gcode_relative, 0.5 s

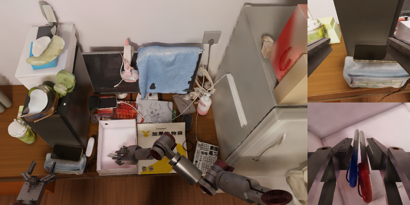R 373 144 72, 24 57 -79, 91 -42 -3, 23. L 321 459 185, 93 -6 -35, -8 -100 -5, 83. Camera -24 -15 1322, 49 -3 -87, -4 -100 1

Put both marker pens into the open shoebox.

T1 G91 G1 X0.7 Y12.8 Z-25.6 A-0.3 B-1.3 C7.4 S17.3
